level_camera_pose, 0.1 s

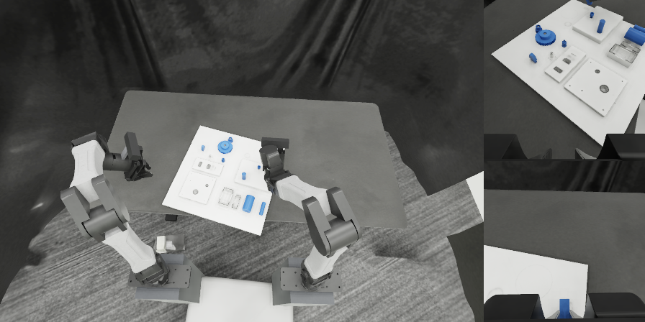R 132 909 508, 13 52 84, 99 -7 -11, 9. L -326 854 431, 71 65 28, 37 -1 -93, 28. Camera 961, 1 87 49, 100 -1 0
R533727377513552584599493489009 L419714358571565528537499407028

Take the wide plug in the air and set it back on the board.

R535726379523544587597500474000 L419714358571565528537499407027
